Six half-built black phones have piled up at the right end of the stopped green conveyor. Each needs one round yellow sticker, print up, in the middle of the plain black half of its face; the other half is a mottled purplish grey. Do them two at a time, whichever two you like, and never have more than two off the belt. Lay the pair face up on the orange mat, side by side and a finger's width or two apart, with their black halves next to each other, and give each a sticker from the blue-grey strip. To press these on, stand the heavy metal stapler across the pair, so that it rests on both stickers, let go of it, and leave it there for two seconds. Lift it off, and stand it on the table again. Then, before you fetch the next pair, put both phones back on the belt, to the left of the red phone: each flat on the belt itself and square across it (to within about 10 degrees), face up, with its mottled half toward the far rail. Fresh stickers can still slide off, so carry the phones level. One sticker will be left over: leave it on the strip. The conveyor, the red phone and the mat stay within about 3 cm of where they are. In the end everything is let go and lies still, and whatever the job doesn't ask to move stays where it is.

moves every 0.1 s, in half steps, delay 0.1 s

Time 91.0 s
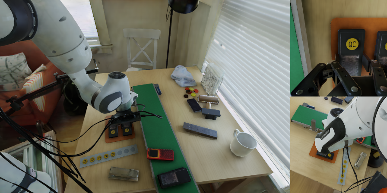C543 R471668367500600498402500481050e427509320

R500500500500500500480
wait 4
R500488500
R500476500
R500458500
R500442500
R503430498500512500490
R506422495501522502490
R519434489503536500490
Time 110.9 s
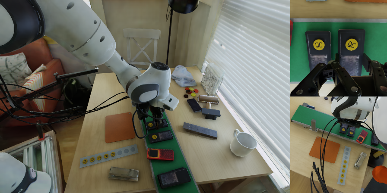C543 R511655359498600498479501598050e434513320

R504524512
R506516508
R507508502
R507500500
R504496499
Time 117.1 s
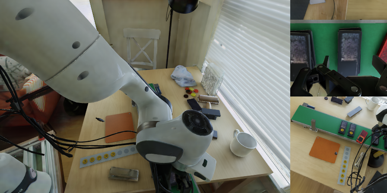C543 R524652295496600500479499598089e438508297

R517530503
R516528505
R516524505
R516520505
R518518504
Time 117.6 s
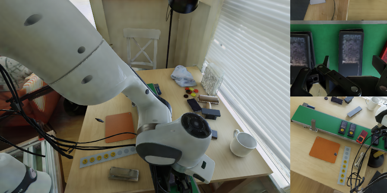C543 R524654295496600500479499598089e439509297

R518516504
R515516504
R513512500
R510506500
R509500498
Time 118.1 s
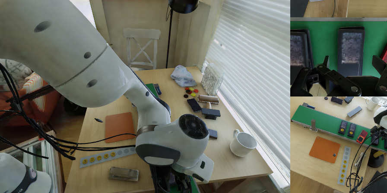C543 R525656295498600500479500598089e441510298

R507498500
R504496502
R501498502
hold
hold
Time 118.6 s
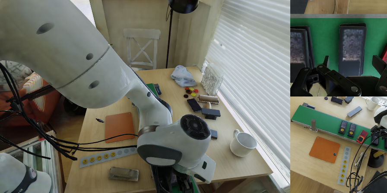C543 R526656295499600500479500598089e441511297

R496500501
hold
hold
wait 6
R500498500498500501460
R500498500500500500460
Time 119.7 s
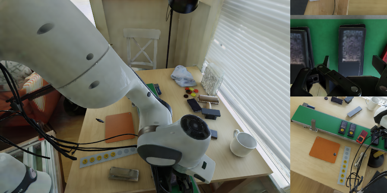C543 R526656295498600500479499598087e441511298

R500498500499500498460
R502498499499500498460
R502498499499500498465
R502498499499500498476
R502498499499500498480
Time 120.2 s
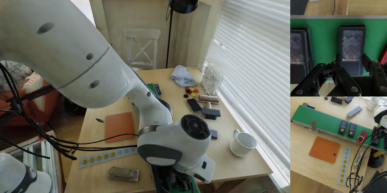C543 R526656296498600500479499598050e441511298

R500498497499500498480
R500498497499500498480
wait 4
R499488498
R497476500
R497460500
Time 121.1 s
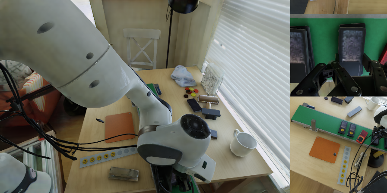C543 R527655296499600500479500598050e440510298

R494446499
R482454509500512503490
R470468517499524506490
R451482538499538506490
R437492556499548506490
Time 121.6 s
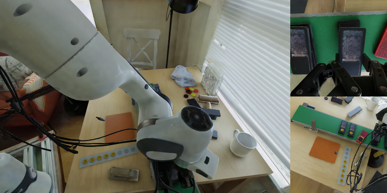C543 R527649298500600500487500599050e436507298

R428496571499550506490
R424496576500550503490
R438494561498540501490
R438492558500540500490
R438492558500542500490
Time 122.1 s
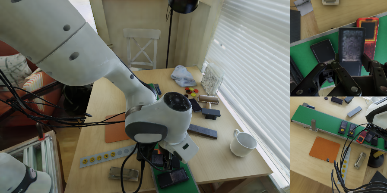C543 R516649312498600500514500599050e431505303

R446492548500538500490
R443492554500540500490
R441492558500542500490
R448492551499538498490
R444492556499540498490
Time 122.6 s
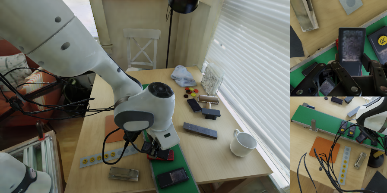C543 R506649324498600501537500593050e426502305

R441494558499542498490
R448494551500538500490
R444492556500538500490
R443492557500542500490
R450492550500538500490
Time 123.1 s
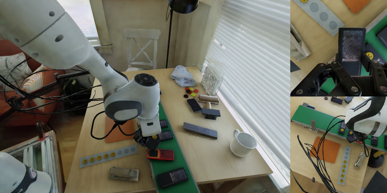C543 R497649336498600501558500582050e421501308

R448492554499540498490
R446492558499542498490
R452494550499536498490
R448494554500538500490
R446494558500542500490
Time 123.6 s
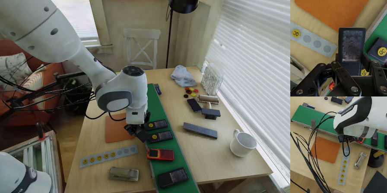C543 R487649348499600501575500566050e417500311

R452494550500538500490
R450504554500538500490
R449514555500540500490
R454518552500538500490
R453536555500542500490
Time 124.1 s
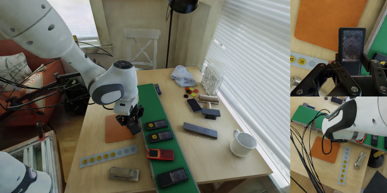C543 R478650359499600502588500548050e414500315

R456550555498544501490
R461554549498540501490
R469562543498538501490
R480560537500534500490
R489556533501532502490
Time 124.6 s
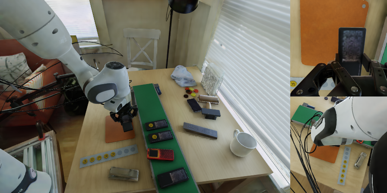C543 R470657366500600501596499528050e413503321

R496552525501522502490
R501546519500516503490
R504540515500510503490
R505536514501508502490
R503532510501508502490
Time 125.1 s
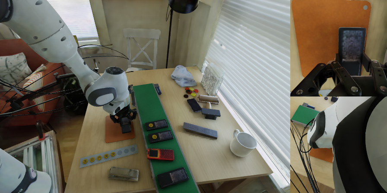C543 R470663368500600501598499521050e414506327

R501528504501506502490
R500526500502506503490
R500524500502506503490
R500518503502504503490
R500516503
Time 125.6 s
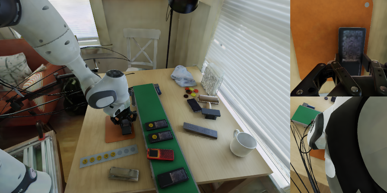C543 R470666367501600500598499519050e416508329

R498512507
R498512507
R498510507
R499510506
R501510504
R504508505
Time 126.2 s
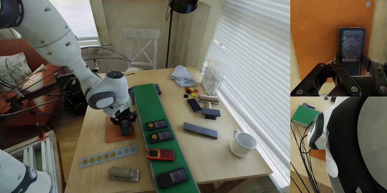C543 R469667367500600501598500518050e417508329

R504504505
R502502503
hold
hold
hold
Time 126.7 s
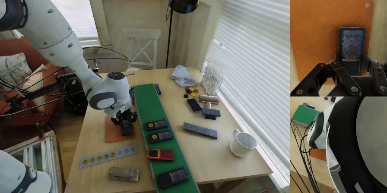C543 R470668368500600501598500518050e418509329

hold
R499498498500500500514
R499498498500500500511
R499498498500500500511
hold
hold
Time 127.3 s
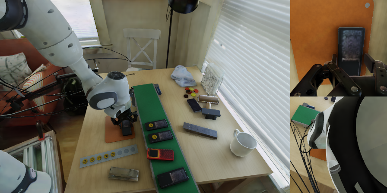C543 R470668368500600501598500518061e417509329

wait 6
R499486498
R499474498
R499454498
R496438498
R500424483498490501500
R505416466497478502500
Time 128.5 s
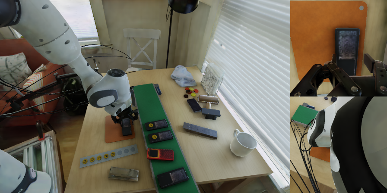C543 R471662369501600503598499519061e416506326

R518426440497468502528
R528440420497462502528
R526456421497466502525
R531472415497466502515
R534484415497466502505
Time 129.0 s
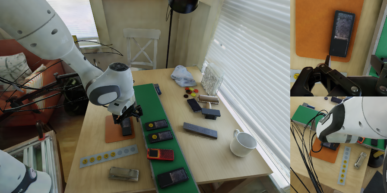C543 R477653358500600503593499538089e414501316

R539490411497464502500
R528492430497474502500
R530492430496472501500
R532492429496470501500
R539492419497466502500
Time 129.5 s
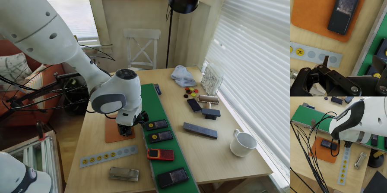C543 R485652345500600502584499554089e417500312

R530492433497474502500
R535490429497474502500
R536490428498470501500
R543490421498466501500
R535490439497474502500
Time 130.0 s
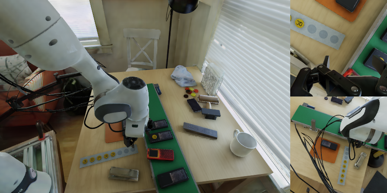C543 R492652332500600502573499568089e420500308

R538492437497474502500
R541492437497470502500
R547494425497466502500
R538498440497474502500
R542500436497474502500
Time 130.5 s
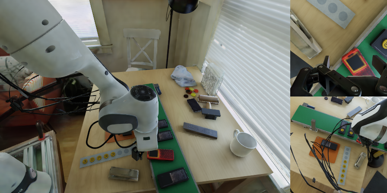C543 R500651319500600502561498579089e423500304

R544504435495472504500
R551506428496468505500
R542508442496474505500
R545510439496474505500
R546510438495470504500
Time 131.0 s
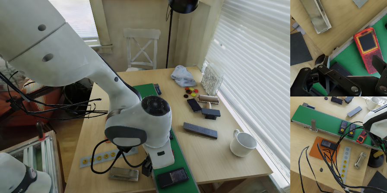C543 R507650307500600502547498588089e427501300

R552510429495466504500
R543510443495474504500
R544510438496474505500
R547510435498472504500
R552510426498468504500
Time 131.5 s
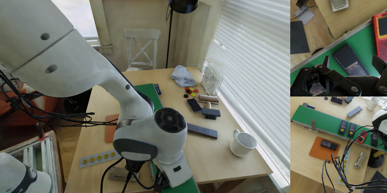C543 R514650295500600502531498595089e431503297

R543512441498476504500
R545512439496474505500
R549512439496472505500
R555512430498468504500
R544512442498474504500
